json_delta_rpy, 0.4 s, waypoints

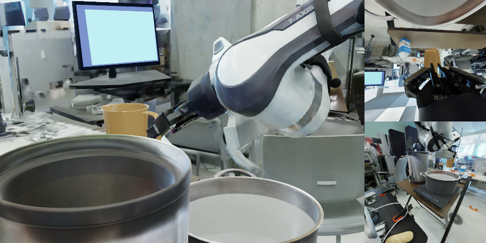R 836 -74 288, 80 14 -58, -16 99 2, 16. Camera 298 485 513, 63 -74 -26, -76 -65 0

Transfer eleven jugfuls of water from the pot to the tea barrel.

{"arm": {"position": {"x": 8.6, "y": -17.7, "z": -41.1}, "rotation": {"roll": -0.5, "pitch": -2.2, "yaw": -2.2}, "grip": 0.00}}
